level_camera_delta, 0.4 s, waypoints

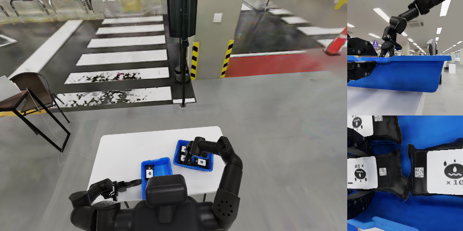R 54 1241 580, -34 94 -4, -18 -11 -98, 67. L -277 1193 391, 96 0 26, 0 100 0, 10. Camera 1268, -2 75 66, 100 2 0

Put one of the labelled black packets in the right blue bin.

R500500502500499500513 L500500500500500500490
